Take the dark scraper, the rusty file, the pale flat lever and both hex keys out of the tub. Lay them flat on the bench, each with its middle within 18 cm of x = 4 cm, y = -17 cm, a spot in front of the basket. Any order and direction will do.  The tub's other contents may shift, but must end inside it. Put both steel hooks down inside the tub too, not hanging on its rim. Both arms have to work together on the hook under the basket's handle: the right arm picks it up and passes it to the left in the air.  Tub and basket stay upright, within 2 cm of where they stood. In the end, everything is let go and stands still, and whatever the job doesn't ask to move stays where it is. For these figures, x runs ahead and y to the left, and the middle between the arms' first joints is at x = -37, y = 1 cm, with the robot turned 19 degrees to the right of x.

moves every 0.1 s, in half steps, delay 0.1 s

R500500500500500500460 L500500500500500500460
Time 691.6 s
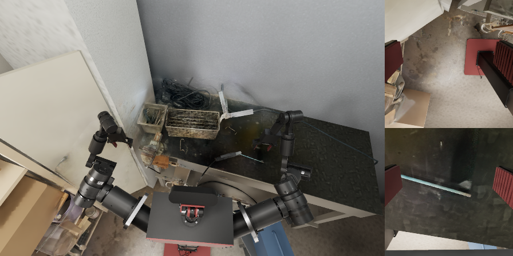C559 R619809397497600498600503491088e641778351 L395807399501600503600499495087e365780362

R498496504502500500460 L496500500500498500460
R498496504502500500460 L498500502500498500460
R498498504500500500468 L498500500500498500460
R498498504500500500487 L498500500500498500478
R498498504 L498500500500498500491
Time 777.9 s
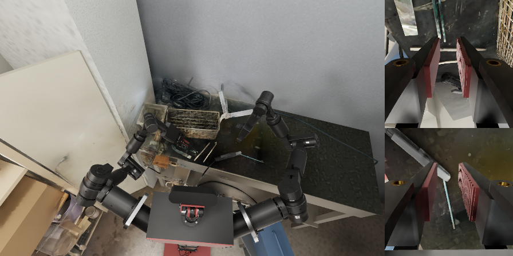C559 R578779401497599513555491583023e638740373 L498807405557582498539475589018e408787364

hold
hold
hold
hold
hold
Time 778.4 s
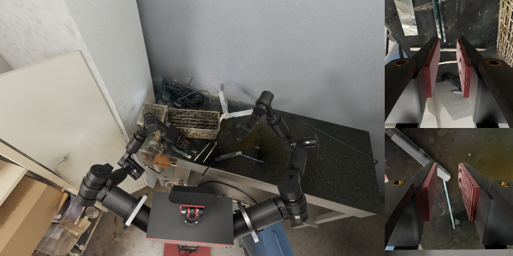C559 R578779401497599513555491583023e638740373 L498807405557582498539475589018e408787364

done
